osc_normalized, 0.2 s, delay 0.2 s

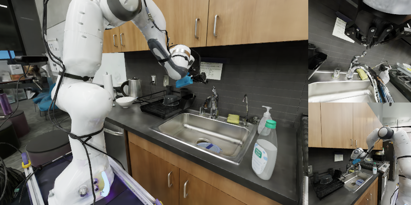R 740 -66 415, 75 -43 -50, -29 -90 34, 9. Camera -157 -500 597, 67 68 -31, 70 -71 -4

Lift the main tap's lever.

[0.044, -0.056, -0.087, 0.007, 0.000, -0.005, 0.80]
